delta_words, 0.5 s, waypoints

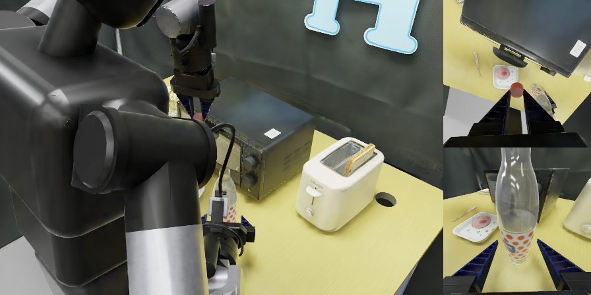R 6 743 678, 7 31 95, 100 -1 -7, 88. L -59 553 848, 6 99 14, 95 -1 -32, 29. Camera 821, 0 61 79, 100 0 0

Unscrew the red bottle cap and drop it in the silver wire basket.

R left 4 up 18 near 54 tipaway 0 open 1 L left 50 down 1 away 112 tipaway 6 tipright 2 close 6
